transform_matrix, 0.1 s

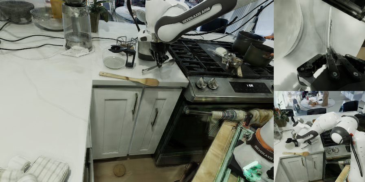R 573 -49 39, -10 -35 -93, -98 22 2, 9. Camera 215 635 445, 44 -64 -63, -74 -66 15
matrix: -0.197 -0.975 -0.098 0.573 -0.912 0.219 -0.346 -0.049 0.359 0.021 -0.933 0.039; gripper: 0.009

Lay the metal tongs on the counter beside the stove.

matrix: -0.227 -0.970 -0.090 0.576 -0.903 0.244 -0.353 -0.046 0.364 0.001 -0.931 0.026; gripper: 0.000
